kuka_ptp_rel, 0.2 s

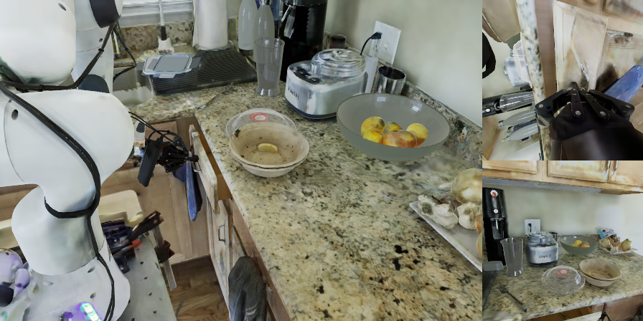R joints 78 59 -3 -106 -92 116 76, 335 477 -91, 91 -8 -40, -39 6 -92, 0. Camera 90 -454 611, 32 73 -60, 92 -40 0

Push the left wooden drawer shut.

PTP_REL {A1 -1.23, A2 0.25, A3 -0.59, A4 0.64, A5 -1.11, A6 1.06, A7 -0.15}
GRIP(0.0)
